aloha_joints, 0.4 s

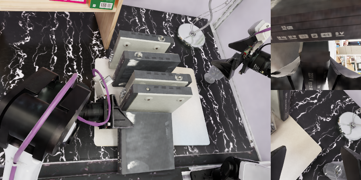R joints -14 69 56 -20 -40 -40, 359 -293 249, 78 48 -40, 60 -74 29, 87. L joints -31 116 26 72 57 -61, 199 4 65, 2 -98 -17, -25 -17 95, 33. Camera 5 202 697, 42 -33 -85, -14 -94 29
[-0.539, 2.028, 0.455, 1.258, 0.989, -1.061, 0.38, -0.239, 1.197, 0.983, -0.346, -0.701, -0.699, 1.00]

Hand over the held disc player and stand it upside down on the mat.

[-0.525, 2.010, 0.431, 1.310, 1.036, -1.089, 0.00, -0.239, 1.197, 0.983, -0.346, -0.701, -0.699, 1.00]
